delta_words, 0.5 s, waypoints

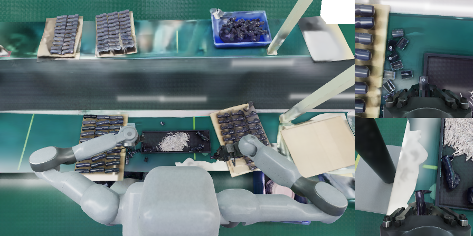R 209 1216 171, -41 91 -8, -17 1 99, 17. L -259 1222 282, -1 99 17, 100 0 9, 19. Camera 1285, -1 94 33, 100 1 0

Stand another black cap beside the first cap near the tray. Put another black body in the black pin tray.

R left 116 down 1 away 28 cw 2 tipleft 1 close 17 L right 42 down 10 away 99 cw 11 close 19
